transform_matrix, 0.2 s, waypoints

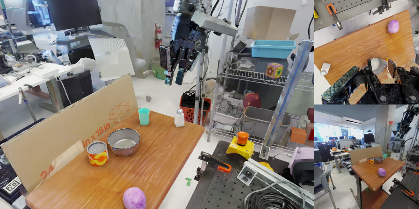R 458 -62 299, 8 25 -97, 30 92 26, 39. Camera 210 416 529, 47 -73 -50, -84 -54 0
matrix: -0.950 0.305 0.075 0.458 0.314 0.916 0.249 -0.062 0.007 0.260 -0.965 0.299; gripper: 0.039

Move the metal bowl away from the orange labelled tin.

matrix: -0.949 0.305 0.077 0.533 0.314 0.916 0.249 -0.074 0.006 0.261 -0.965 0.245; gripper: 0.038
